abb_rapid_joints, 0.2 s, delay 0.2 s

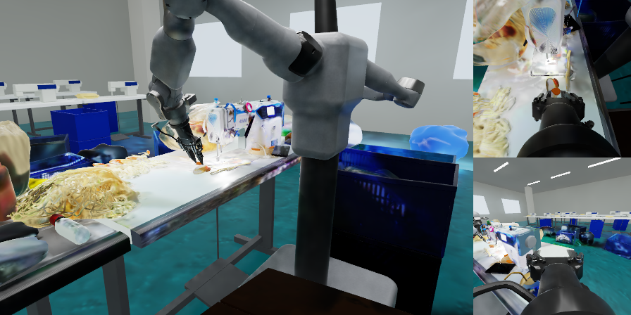R joints -117 45 98 86 52 -6 -75, 302 -561 204, 83 49 -27, 50 -87 -2, 88. L joints 105 30 -44 -110 -53 3 42, 362 225 46, 0 -47 -88, -100 1 0, 30. Camera -383 1030 362, 56 -78 -27, -81 -58 0
T_ROB_R: MoveAbsJ [-116.7,44.9,97.7,86.4,51.9,-6.1,-74.9], vmax, fine, tool0;
T_ROB_R: g_MoveTo 87.7;
T_ROB_L: MoveAbsJ [104.5,30.1,-43.5,-110.3,-52.5,2.6,41.7], vmax, fine, tool0;
T_ROB_L: g_MoveTo 30.5;

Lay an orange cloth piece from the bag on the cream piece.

T_ROB_R: g_MoveTo 87.8;
T_ROB_L: MoveAbsJ [105.5,30.6,-44.1,-108.1,-52.6,1.3,42.7], vmax, fine, tool0;
T_ROB_L: g_MoveTo 0.0;
